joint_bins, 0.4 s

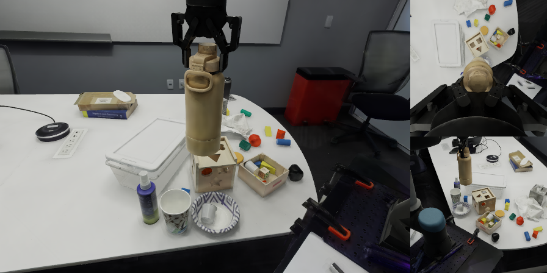R joints -174 -86 96 -99 -90 71, 497 185 466, -1 0 -100, -91 -41 1, 69. Camera 173 519 590, 57 -61 -56, -71 -70 4

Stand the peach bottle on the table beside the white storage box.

149 180 58 145 128 149 87
